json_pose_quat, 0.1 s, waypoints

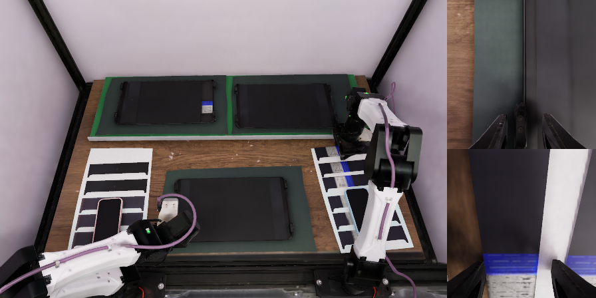R 420 -362 15, -1 1 -100, -100 -9 1, 51. L 152 190 28, 50 -3 -87, 1 -100 4, 26. Camera -161 38 953, 54 0 -84, -2 -100 -1
{"right": {"position": [0.420, -0.362, 0.015], "rotation": [0.002, 0.738, -0.674, -0.007], "gripper": 0.051}, "left": {"position": [0.152, 0.190, 0.028], "rotation": [0.017, 0.966, 0.007, 0.259], "gripper": 0.026}}

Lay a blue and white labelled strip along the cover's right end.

{"right": {"position": [0.421, -0.363, 0.012], "rotation": [0.001, 0.734, -0.679, -0.006], "gripper": 0.045}, "left": {"position": [0.149, 0.194, 0.027], "rotation": [0.006, 0.966, 0.009, 0.257]}}
